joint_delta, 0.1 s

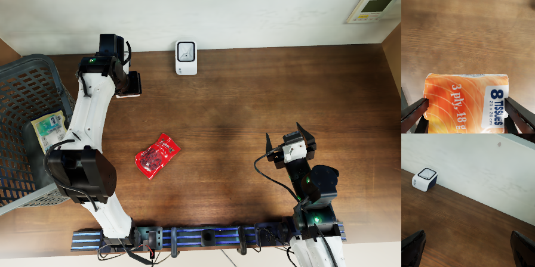R joints 2 25 16 1 -6 -19, 272 -215 247, 98 15 -14, 20 -92 33, 79. L joints -2 113 106 -63 -6 -5, 460 250 195, 35 9 -93, 11 -99 -5, 64. Camera 34 17 895, 35 0 -94, -3 -100 -1

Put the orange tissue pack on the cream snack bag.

R500500500500500500501 L547448629389491495495
